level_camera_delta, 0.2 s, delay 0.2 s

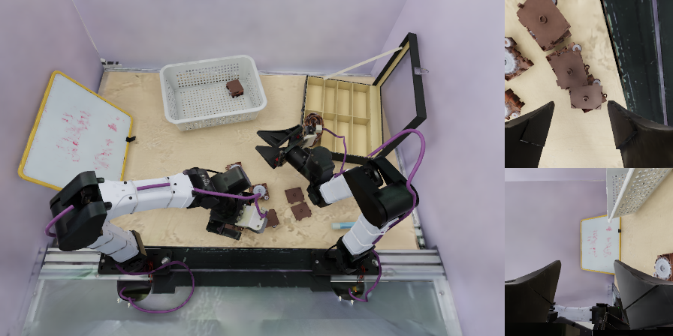R 63 795 507, -69 0 72, 0 100 0, 77. L -26 896 298, 40 92 -8, -33 6 -94, 77. Camera 975, 4 89 46, 100 -4 0

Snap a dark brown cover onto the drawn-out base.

R500500500500500500501 L500530500496501509501
